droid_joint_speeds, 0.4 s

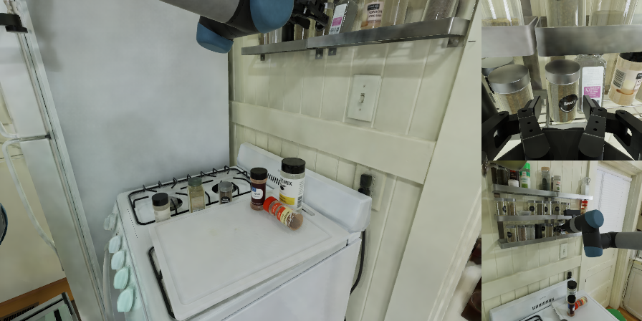R joints -191 -77 88 -173 -93 1, 755 -26 564, 92 -24 -31, -25 -97 0, 53. Camera 144 -388 453, 65 67 -36, 72 -70 0

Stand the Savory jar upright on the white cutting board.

[0.00, 0.07, -0.14, 0.07, 0.00, 0.00, 0.38]
